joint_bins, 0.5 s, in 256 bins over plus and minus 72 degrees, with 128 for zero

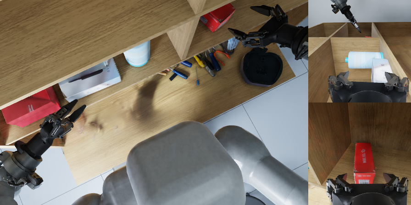R joints -13 -78 -11 120 116 -28 -51, 308 -380 639, 78 26 -57, 31 -95 0, 89. L joints 45 62 6 -139 15 -40 -67, 291 111 605, 35 -94 -1, 0 1 -100, 88. Camera 100 -18 1326, 15 -7 -99, -44 -90 0

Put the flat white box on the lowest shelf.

done
